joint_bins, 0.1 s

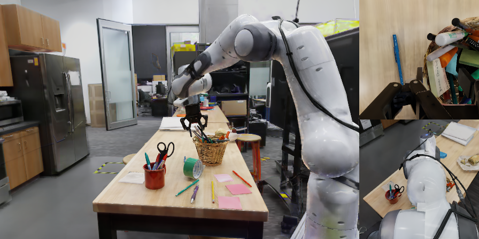R joints -3 19 -19 -100 -4 121 -140, 597 -258 145, -5 -18 -98, -85 -51 14, 48. Camera -50 657 421, 63 -76 -18, -77 -64 -1

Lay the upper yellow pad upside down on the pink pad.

128 128 128 128 128 128 128 146
